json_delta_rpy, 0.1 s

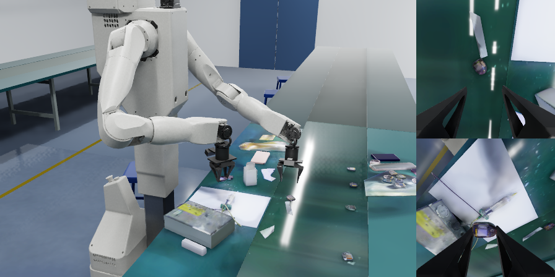R 403 -203 134, 1 0 -100, 62 78 1, 42. L 657 -5 75, 2 -24 -97, -100 -5 -1, 68. Base. Camera 865 -1683 875, -31 89 -34, 94 33 0

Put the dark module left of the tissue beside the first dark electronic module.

{"right": {"position": {"x": -7.3, "y": 27.1, "z": -2.6}, "rotation": {"roll": 0.2, "pitch": 0.1, "yaw": 4.9}, "grip": 0.00}, "left": {"position": {"x": 0.5, "y": -8.7, "z": -7.5}, "rotation": {"roll": -0.5, "pitch": 0.3, "yaw": 0.3}, "grip": 0.76}}
